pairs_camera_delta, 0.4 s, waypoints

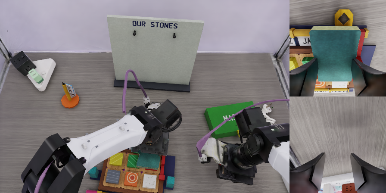R 255 215 761, -27 49 83, 12 -84 54, 47. L 17 175 858, 4 28 96, 99 10 -7, 55. Camera 861, 1 -54 -84

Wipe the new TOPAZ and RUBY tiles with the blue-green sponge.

R: position x=+0 y=+0 z=+0 rotation rx=+0.0 ry=+0.0 rz=-0.1 grip=+1 | L: position x=-2 y=-1 z=+3 rotation rx=-0.3 ry=-0.2 rz=+0.8 grip=-41
